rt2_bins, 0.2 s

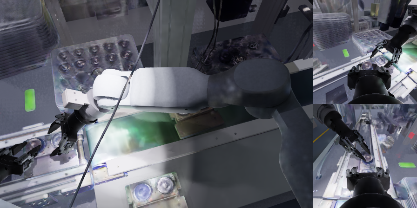R 511 296 33, 0 75 -67, 100 0 0, 77. L 508 343 56, 68 -39 -62, -49 -87 1, 43. Camera 120 76 778, 50 -15 -85, -28 -96 0

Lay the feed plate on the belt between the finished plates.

0 128 128 129 127 129 127 133 128 128 128 128 128 128 163
